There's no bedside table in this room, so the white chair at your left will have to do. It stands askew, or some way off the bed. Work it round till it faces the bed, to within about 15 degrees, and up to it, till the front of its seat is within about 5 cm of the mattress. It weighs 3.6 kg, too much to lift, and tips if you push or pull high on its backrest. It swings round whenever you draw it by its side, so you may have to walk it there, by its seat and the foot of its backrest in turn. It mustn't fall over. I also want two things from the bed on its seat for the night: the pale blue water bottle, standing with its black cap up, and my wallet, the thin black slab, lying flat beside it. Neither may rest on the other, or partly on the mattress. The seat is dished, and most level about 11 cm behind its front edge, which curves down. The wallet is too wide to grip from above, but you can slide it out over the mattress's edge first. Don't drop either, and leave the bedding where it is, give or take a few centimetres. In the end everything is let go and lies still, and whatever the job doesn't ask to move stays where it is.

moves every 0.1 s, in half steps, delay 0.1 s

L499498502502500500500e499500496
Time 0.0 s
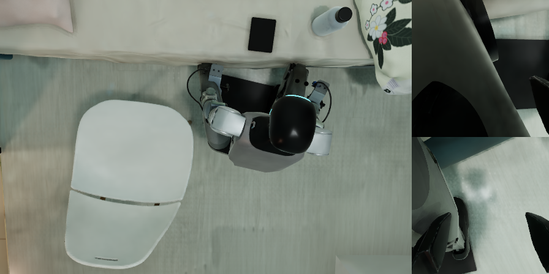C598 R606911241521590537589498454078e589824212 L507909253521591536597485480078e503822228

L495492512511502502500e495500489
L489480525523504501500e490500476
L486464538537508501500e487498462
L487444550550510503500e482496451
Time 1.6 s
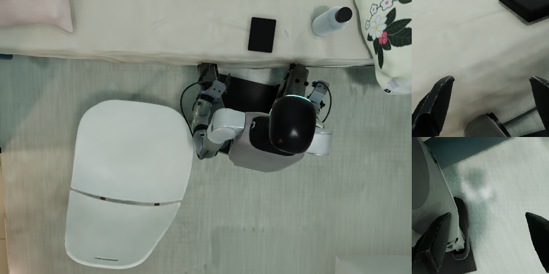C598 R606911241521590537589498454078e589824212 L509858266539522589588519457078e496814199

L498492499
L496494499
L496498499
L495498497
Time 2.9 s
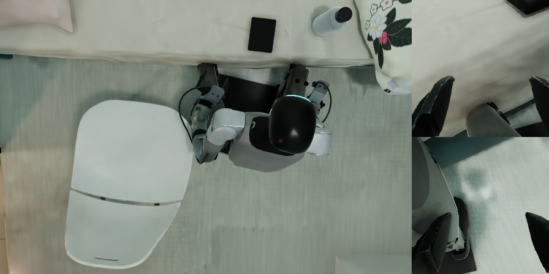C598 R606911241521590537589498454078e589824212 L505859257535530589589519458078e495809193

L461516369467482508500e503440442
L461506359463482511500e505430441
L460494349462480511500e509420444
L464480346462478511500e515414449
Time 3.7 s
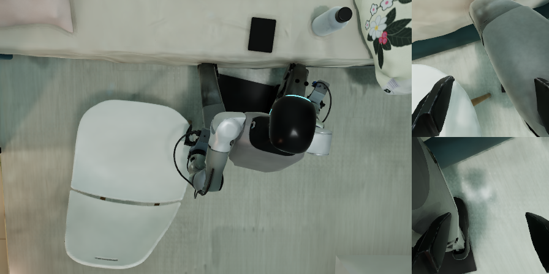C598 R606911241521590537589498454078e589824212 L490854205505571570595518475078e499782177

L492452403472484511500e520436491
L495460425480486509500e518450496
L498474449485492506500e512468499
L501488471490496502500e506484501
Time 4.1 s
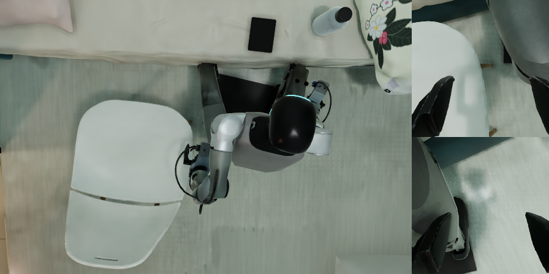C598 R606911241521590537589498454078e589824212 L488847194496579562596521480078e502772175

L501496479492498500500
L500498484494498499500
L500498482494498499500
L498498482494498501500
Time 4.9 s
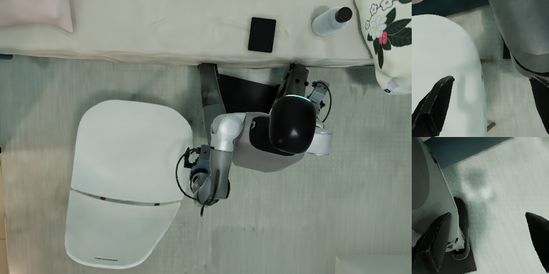C598 R606911241521590537589498454078e589824212 L489846191495580559596520481078e503771175

hold
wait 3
L494508493497498503500e500502500
L479528472486490510500e498512500
L462552443471482517500e494524501
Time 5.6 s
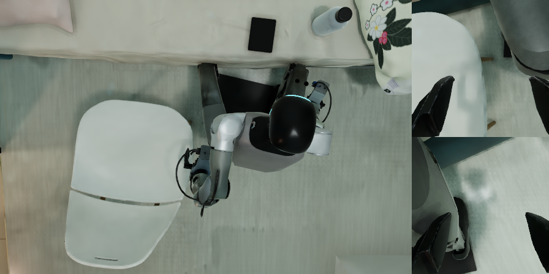C598 R606911241521590537589498454078e589824212 L487847189492582557596522482078e502772175

L449572413457476527500e492536502
L441576391447474535500e493546504
L438568377442478542500e493548506
L441550374440486543500e496548507
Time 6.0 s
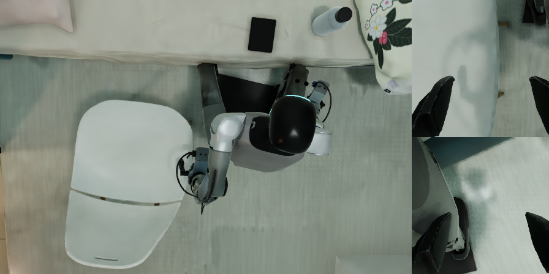C598 R606911241521590537589498454078e589824212 L479859177473590535593533487078e501777176

L448532385442492540500e496542507
L459514407450498532500e497532507
L475506438466500522500e499522504
L490500467482500510500e500512502
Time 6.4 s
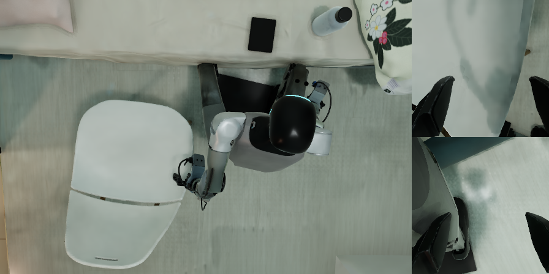C598 R606911241521590537589498454078e589824212 L470865159450587505584549477078e500785177

L499500486493500504500
L501500496
L501500496
L501502496
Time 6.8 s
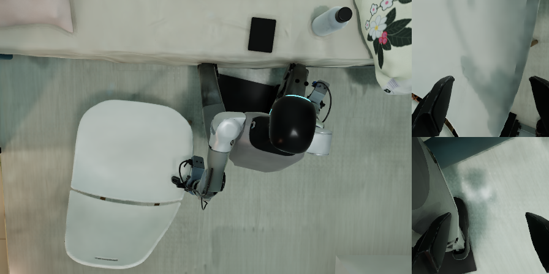C598 R606911241521590537589498454078e589824212 L470865158449586503583550476078e500786177

L501502496
hold
hold
hold
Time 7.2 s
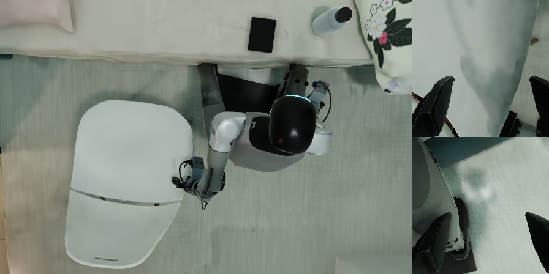C598 R606911241521590537589498454078e589824212 L470865157449586502583550476078e500786177

L500500500500500500460
L500500500500500500460
L500500500500500500460
L504502499499500496460
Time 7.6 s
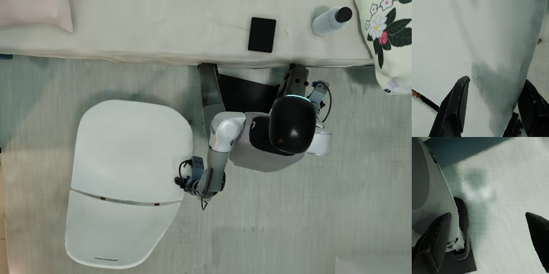C598 R606911241521590537589498454078e589824212 L469864157446584503582553476041e500786177

L506504499499500496460
L506504499499500496460
L504502499499500496460
L505500505
L505496511
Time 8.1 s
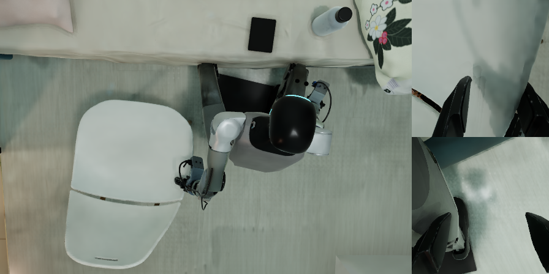C598 R606911241521590537589498454078e589824212 L469864157447585502582552476041e500785177

L503496522
L503496530
L500498537
L499498541
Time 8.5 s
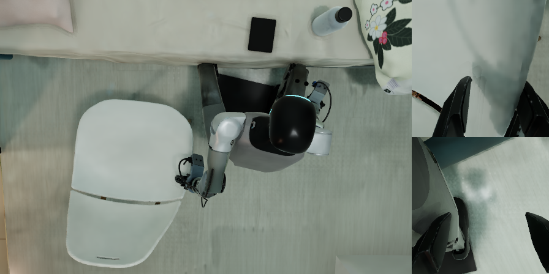C598 R606911241521590537589498454078e589824212 L470864159448586500583550475041e500783176

L497496540
L496498544507500503490
L495498546507502504490
L494498551507502504490
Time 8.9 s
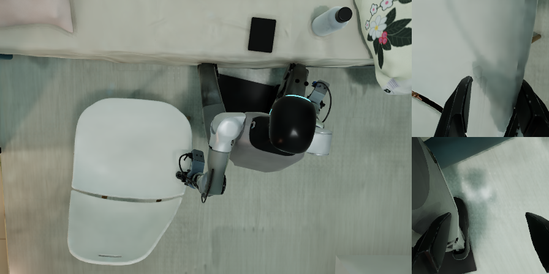C598 R606911241521590537589498454078e589824212 L470864163449586498583549475039e500780176

L494498555507502504490
L495498546509502504490
L495500546509502504490
L495500546509504502490
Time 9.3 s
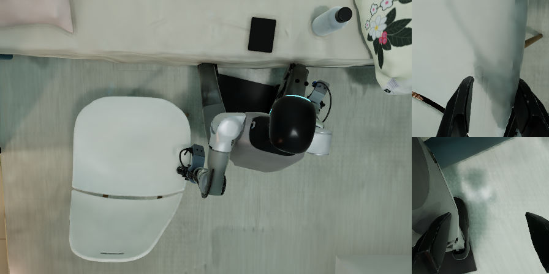C598 R606911241521590537589498454078e589824212 L471864168449586497583549475036e500779176

L495500550509504502490
L495500550509504502490
L495500548509504502490
L495500546509504502490
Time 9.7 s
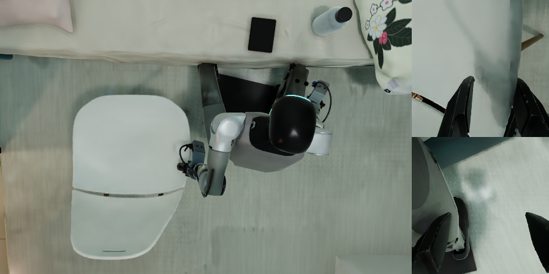C598 R606911241521590537589498454078e589824212 L471863172449586496584549475035e500779176

L496500542509504502490
L496502542509506502490
L494502543509506502490
L494502543509506502490
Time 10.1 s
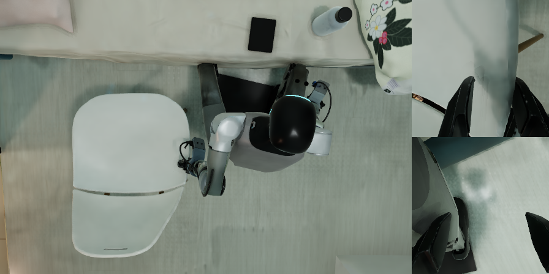C598 R606911241521590537589498454078e589824212 L471863174449586496584548475034e500779176

L494502543511506504490
L494502543511504504490
L494500543511504504490
L494502545513506503490
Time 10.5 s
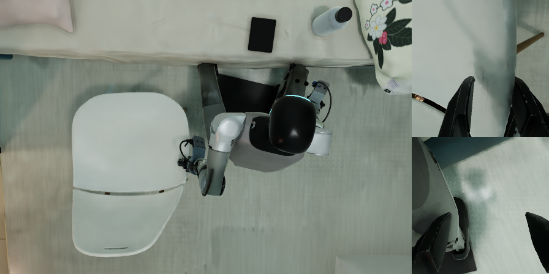C598 R606911241521590537589498454078e589824212 L471863175449586495584548475034e500779176

L494502543513506503490
L493502541511506504490
L494502543511506504490
L494502543511506502490
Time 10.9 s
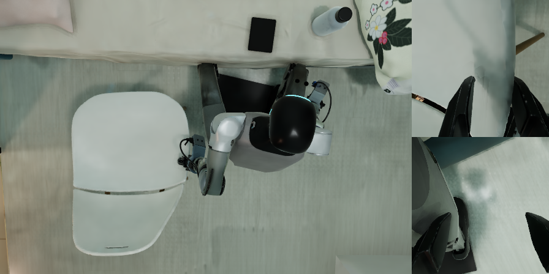C598 R606911241521590537589498454078e589824212 L471863176449586495584548475034e500779176

L494502543513504501490
L494502543513504503490
L493502541513506503490
L493502541513506503490
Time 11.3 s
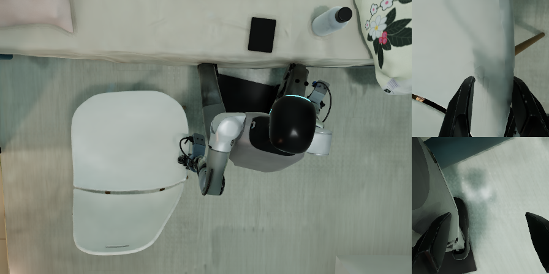C598 R606911241521590537589498454078e589824212 L471863177449586495584548475034e499779176

L494502543513506503490
L494502545513506503490
L494502545513506503490
L494502545513506503490
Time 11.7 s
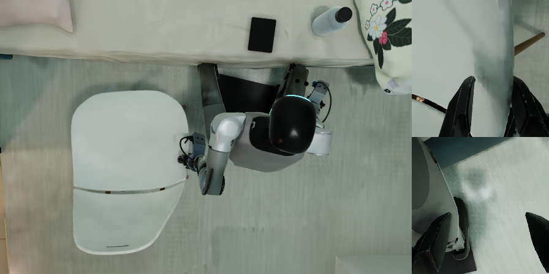C598 R606911241521590537589498454078e589824212 L471863178449586495584548475033e499779176

L494502543513506503490
L494502543513506503490
L493502541513506503490
L493502541513506503490
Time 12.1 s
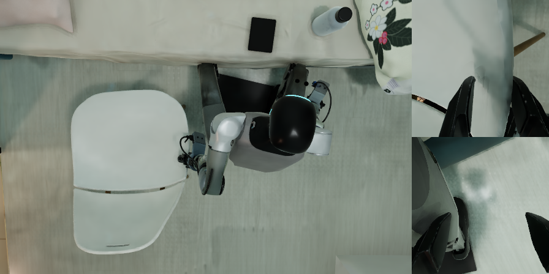C598 R606911241521590537589498454078e589824212 L471863179449586495584548475033e499779176

L495502538513506503490
L495502538513506503490
L494502536511504502490
L494502534511504502490
